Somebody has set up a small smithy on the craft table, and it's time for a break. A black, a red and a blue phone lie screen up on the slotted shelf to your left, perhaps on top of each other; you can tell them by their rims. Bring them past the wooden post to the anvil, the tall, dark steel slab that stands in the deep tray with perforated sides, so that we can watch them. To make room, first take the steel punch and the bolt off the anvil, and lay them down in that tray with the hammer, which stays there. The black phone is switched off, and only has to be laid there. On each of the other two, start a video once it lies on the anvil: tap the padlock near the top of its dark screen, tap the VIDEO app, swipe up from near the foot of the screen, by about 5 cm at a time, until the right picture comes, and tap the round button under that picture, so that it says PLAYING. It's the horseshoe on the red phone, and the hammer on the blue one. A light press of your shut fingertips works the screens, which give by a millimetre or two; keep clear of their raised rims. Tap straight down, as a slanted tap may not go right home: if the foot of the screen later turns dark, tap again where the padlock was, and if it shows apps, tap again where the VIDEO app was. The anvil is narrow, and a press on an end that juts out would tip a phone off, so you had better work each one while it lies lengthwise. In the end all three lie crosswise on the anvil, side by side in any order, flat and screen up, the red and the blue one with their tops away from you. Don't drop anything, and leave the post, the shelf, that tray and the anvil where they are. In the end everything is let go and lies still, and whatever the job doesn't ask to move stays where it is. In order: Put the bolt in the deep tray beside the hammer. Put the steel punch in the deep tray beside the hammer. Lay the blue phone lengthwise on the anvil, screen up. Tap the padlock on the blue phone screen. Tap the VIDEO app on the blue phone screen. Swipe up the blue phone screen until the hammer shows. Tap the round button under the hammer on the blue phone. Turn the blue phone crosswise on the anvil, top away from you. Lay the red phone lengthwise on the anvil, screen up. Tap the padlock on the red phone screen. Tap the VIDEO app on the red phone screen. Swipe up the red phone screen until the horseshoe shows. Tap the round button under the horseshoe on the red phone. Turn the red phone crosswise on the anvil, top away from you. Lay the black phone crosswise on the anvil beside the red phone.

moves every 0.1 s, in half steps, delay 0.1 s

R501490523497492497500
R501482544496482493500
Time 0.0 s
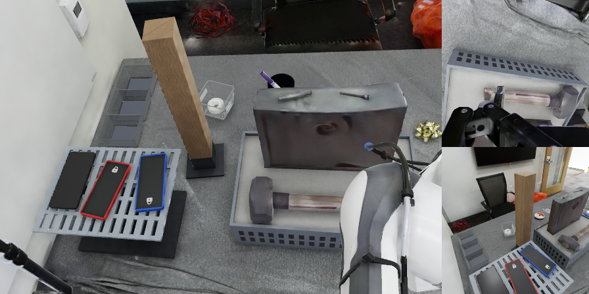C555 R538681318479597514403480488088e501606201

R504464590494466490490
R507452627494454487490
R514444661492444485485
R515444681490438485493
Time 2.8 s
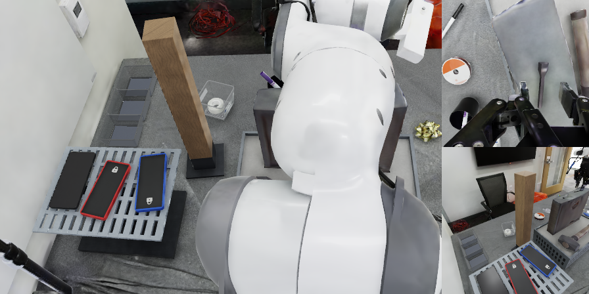C555 R541676398500600500461500408040e504597284

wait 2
R497504500
R497510503
R495514504
R497516503
R497520503
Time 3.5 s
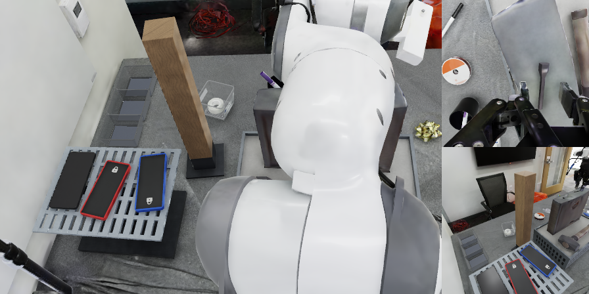C555 R541677398500600500461500408040e504597284

R497520503
R497520503
R498522504
R498520504
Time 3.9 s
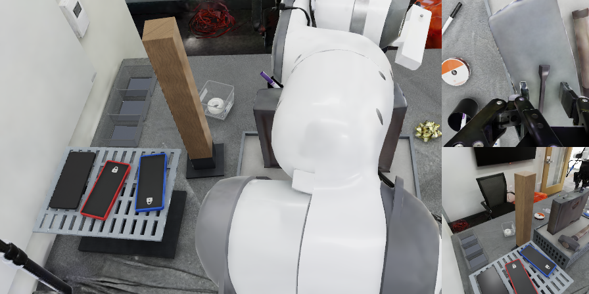C555 R541680398500600501461500408040e504597284

R498522504
R498524504
R500500500
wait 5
R500500500500500500460
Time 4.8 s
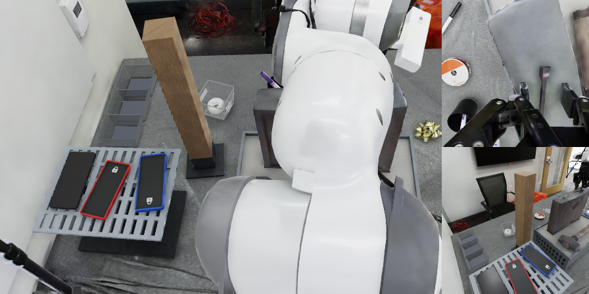C555 R541681398500600501461501408040e504597284

R500500500499500498460
R500482500497500500464
R502464499497500500474
R502448499497500500485
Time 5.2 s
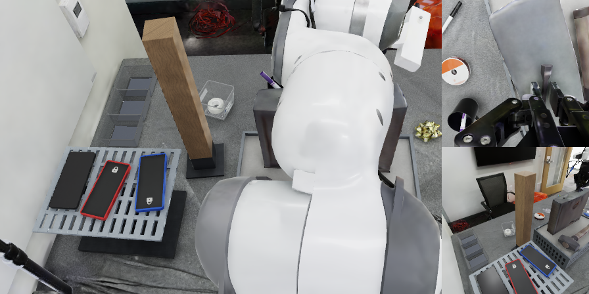C555 R541680398500600501461501408013e504597284

R502434499497500500491
R503446497496500498491
R505462496496502498491
R506480495
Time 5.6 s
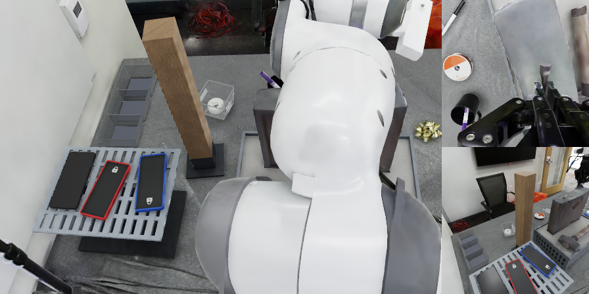C555 R540674399499600501461501408009e504596284

R508488493
R508490493
R508490493
R507490496
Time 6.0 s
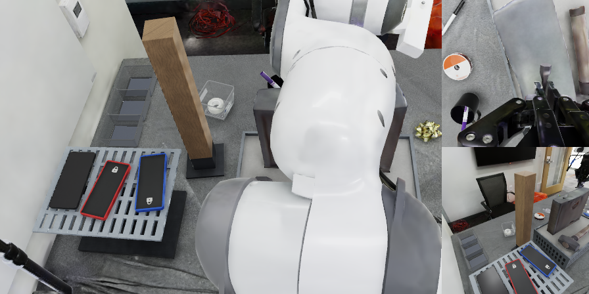C555 R540673398499600501461500408009e504596284

R507494499
R504498502
hold
R500504503
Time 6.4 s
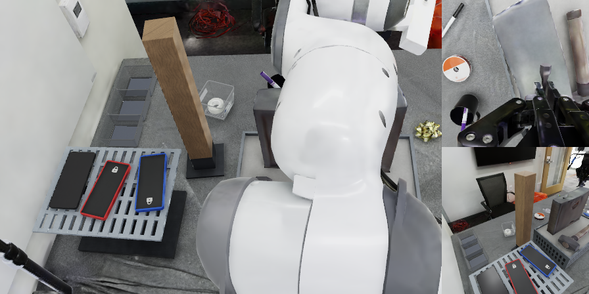C555 R541671397500600500461500408009e504596284

R500504503
hold
hold
hold
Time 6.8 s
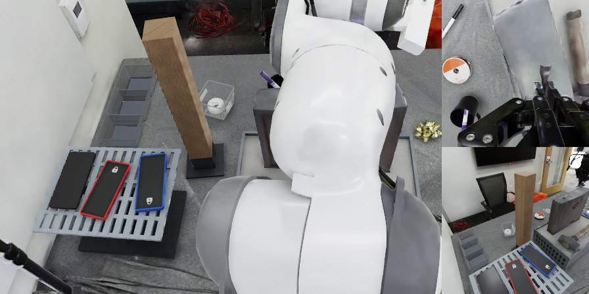C555 R541672398500600499460499408009e504597284

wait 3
R504498478500496500491
R513498457
R524498415501490502491
R529498379503486503491
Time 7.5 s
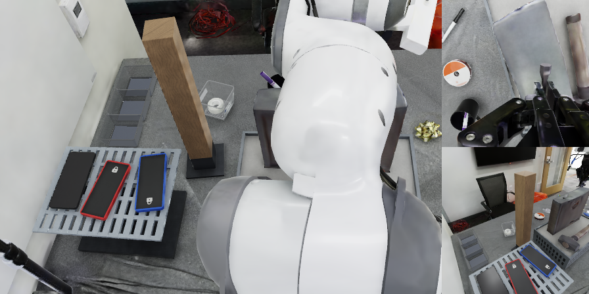C555 R543672396502600498460499408009e505596283

R537518348504480505491
R541538334507476508491
R540580345508474509491
R536616362509472508491
